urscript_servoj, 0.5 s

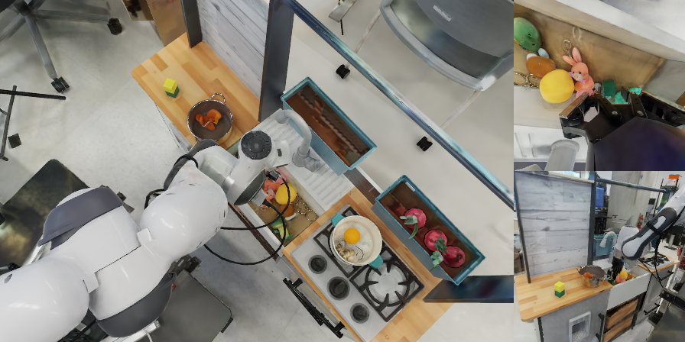R joints -21 83 17 -70 -29 156 -2, 685 -52 -62, 12 6 -99, -14 99 5, 50. Camera 422 -280 1064, 22 19 -96, 66 -75 0
servoj([-0.3709, 1.4540, 0.3035, -1.2208, -0.4984, 2.7245, -0.0364])
rq_move(112)

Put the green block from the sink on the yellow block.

servoj([-0.3606, 1.5178, 0.3031, -1.1462, -0.4783, 2.7316, -0.0541])
